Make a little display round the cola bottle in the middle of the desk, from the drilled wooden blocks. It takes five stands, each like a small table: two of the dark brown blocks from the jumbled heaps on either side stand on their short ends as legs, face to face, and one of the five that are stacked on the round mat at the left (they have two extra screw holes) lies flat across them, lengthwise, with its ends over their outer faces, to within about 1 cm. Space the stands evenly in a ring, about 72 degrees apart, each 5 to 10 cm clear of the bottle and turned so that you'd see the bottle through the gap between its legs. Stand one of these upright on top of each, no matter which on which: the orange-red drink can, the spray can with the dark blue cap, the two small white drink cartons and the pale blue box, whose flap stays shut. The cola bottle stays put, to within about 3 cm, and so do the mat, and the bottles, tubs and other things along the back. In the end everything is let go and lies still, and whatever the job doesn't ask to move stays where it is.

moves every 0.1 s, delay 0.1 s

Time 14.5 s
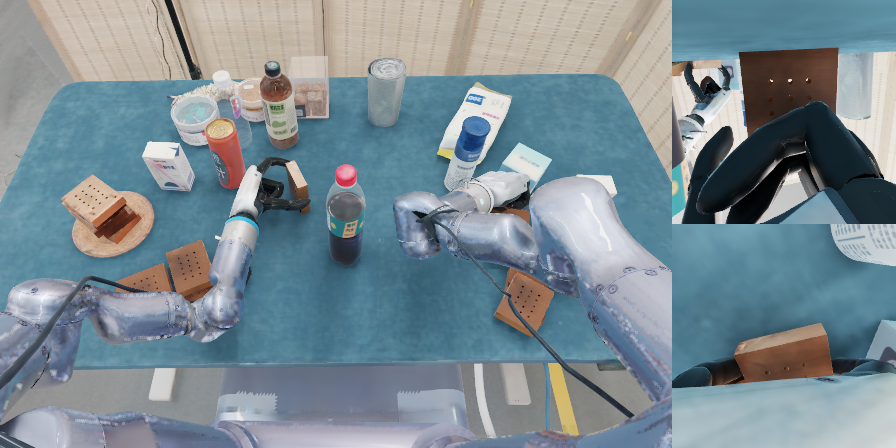C557 R573672366511599493555500584068e557590304 L478660379591512539461496592085e423603290

R499487500 L499495500
R499475499 L498489499499500501500
R499466498501502501490 L492488498499498501500
R495466495502503503490e516475511 L485490497499497502500e486489506
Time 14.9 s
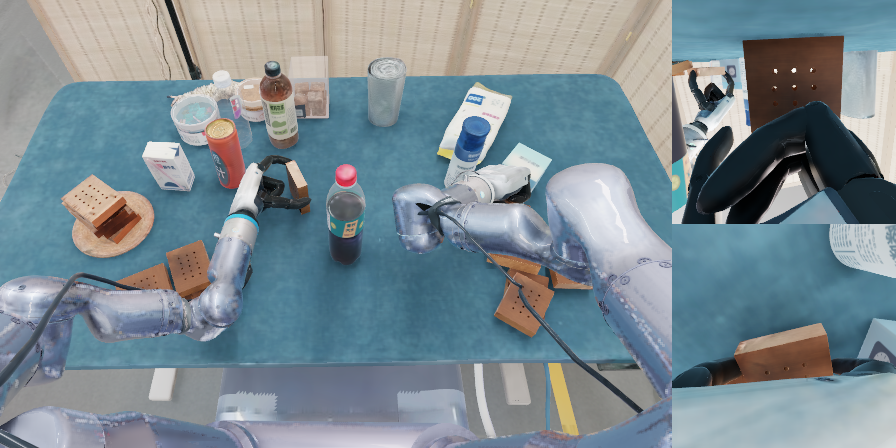C557 R572664365510599493555501584068e561586306 L478657378591514538462496592086e420601291

R493469495503502504490e513477509 L485493496499498502500e487488506
R485475492505502506490 L481498493498499504500
R477481488507504510490 L476503489497498506500
R481488489505503509490 L477504491497497504500
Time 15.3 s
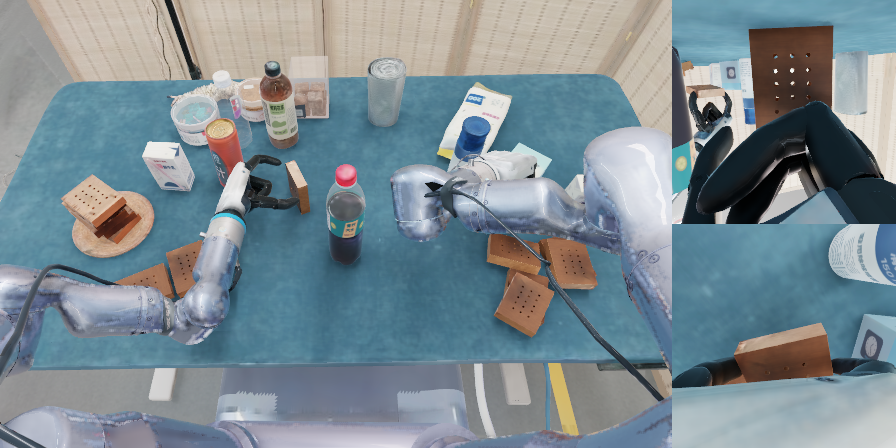C557 R564654362499600500557501582068e566580309 L471656374589521540460496591086e414598291

R484492494506504509490 L477502489497498505500
R480495497509505513490 L473502484496498507500
R478496501510504514490 L467500482495497507500
R482495505509505514490 L467497481495497507500
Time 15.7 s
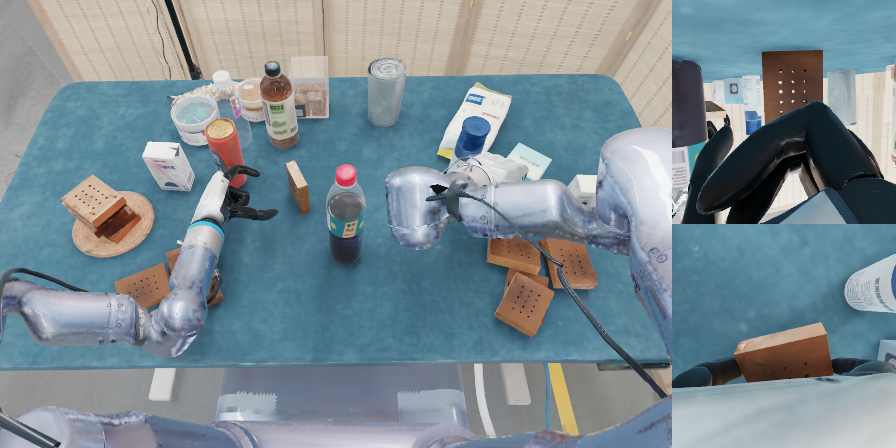C557 R556652360482598512562502579068e568580308 L461656368586531541458498591086e407594289

R484494509510505514490 L468495481496497508500
R486495511510505514490 L468495481496497508500
R486497511510504515490 L469496480495497507500
R484497510510504515490 L468498480495497507500
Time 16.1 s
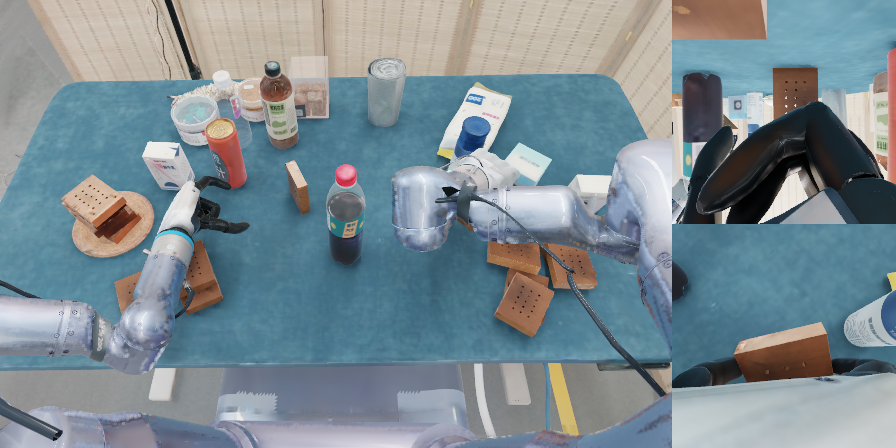C557 R549650364463588528567505574068e570583306 L449654360580543541455499589086e398588286

R484498509510505514490 L469499480495497507507
R483499508510505514490 L469500480495497508507
R483500507509504514490 L469501480496497508500
R482500507510504514490 L469502480496497507500
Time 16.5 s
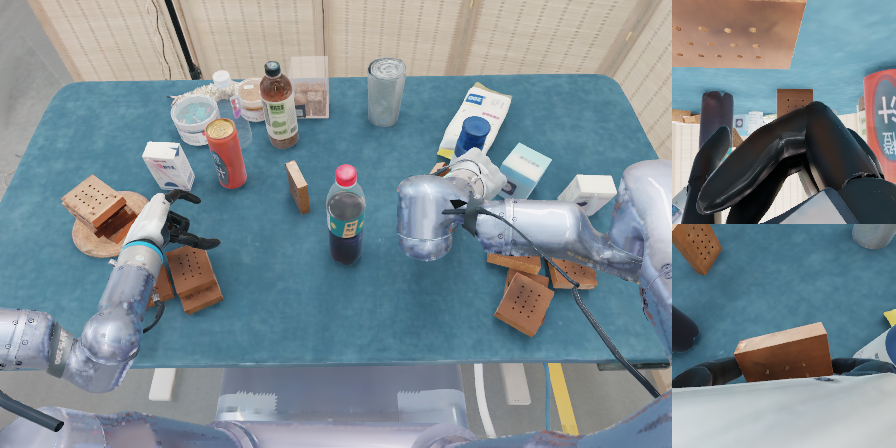C557 R543649368450576541570508571068e572586304 L439654353575553540453500588090e393583283

R483500508510504515490 L470502479495498507500
R484501508510504514490 L470502479495498507500
R485501510510505514490 L470502479495497508500
R484502510510504514490 L470502478495497508500
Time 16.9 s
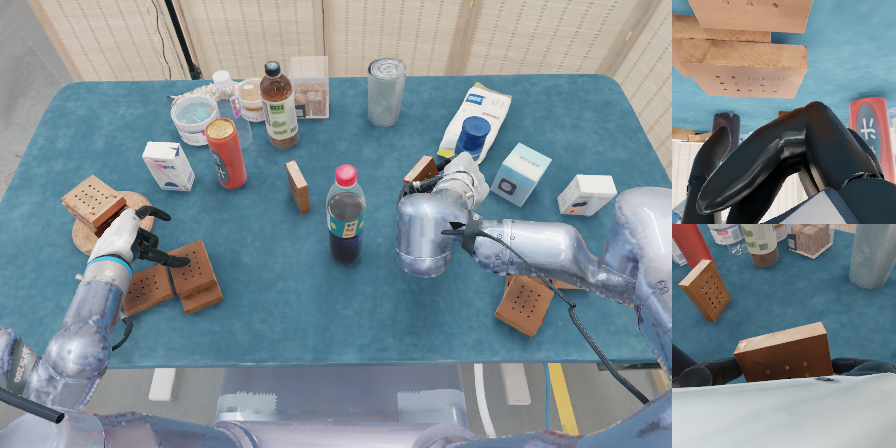C557 R535650371438556555573514567068e572592300 L427655344567563538450501587090e389578279

R486501511510504514490 L471502478496498507500
R486501510509504514490 L471503479496498507500
R492501506505502508490e496500501 L483501487497498505500
R493502505504502507490e496498503 L486502489498498504500
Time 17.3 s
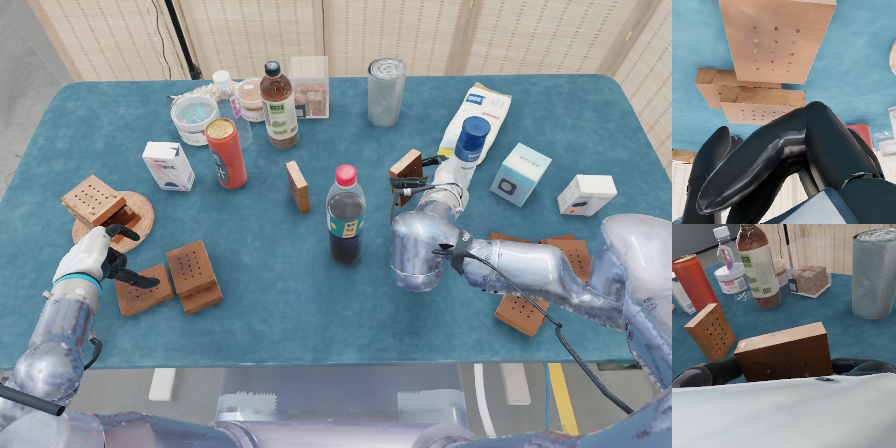C557 R528650375432534566573521565068e569597297 L416656336559573536447501585090e385574275

R493501507506503508490 L485503488497499504500
R490502506506502507490 L483504487497499504500
R494502503503501504490 L489502492499499503500
R497505503502501503490e497497504 L492505494499499502500
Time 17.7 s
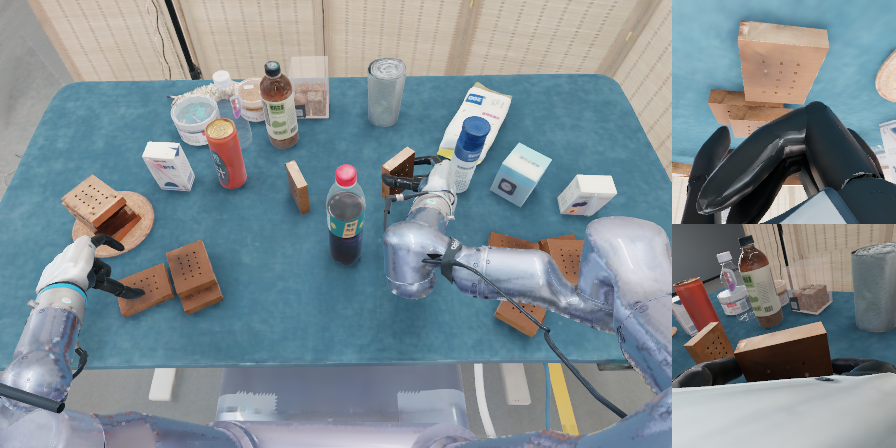C557 R526651377432523570573523564068e567597297 L411657332555576534446501584090e385573274

R497507503503501504490e496496505 L494507495
R497507502 L496508495499499501500
R499505502501500501490 L498507496
R497504502502500502490 L497506497499500501500
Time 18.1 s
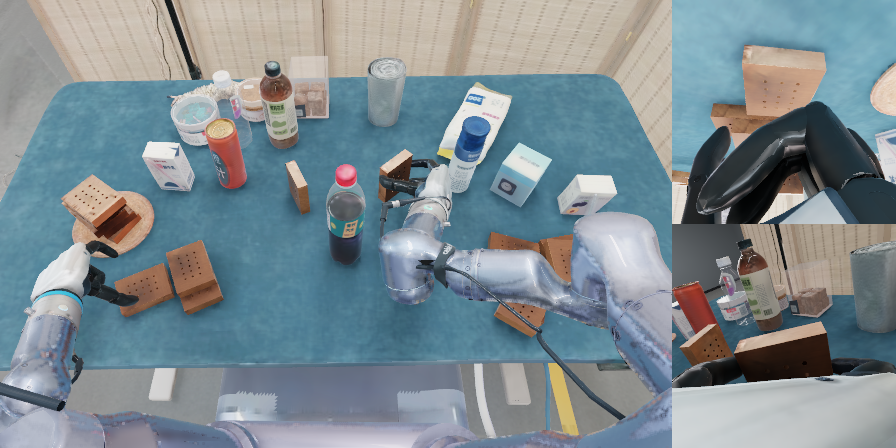C557 R525653378432518571573525563068e566597297 L408660330553578534445500584090e385574273

R497505501502500502490 L497506496
R498505501501500502490e495496505 L498506496
R499505501501501502490e495494507 L498506496499499500500
R500502502 L499504498
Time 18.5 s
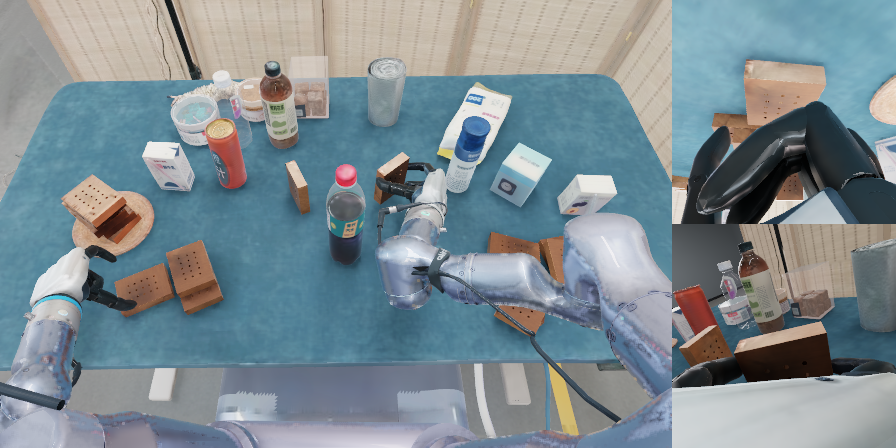C557 R523655379432514572573526564068e564597298 L407662329552579534445500584090e385575272

hold
hold
hold
R498505499 L500510500
R496510498 L500520500
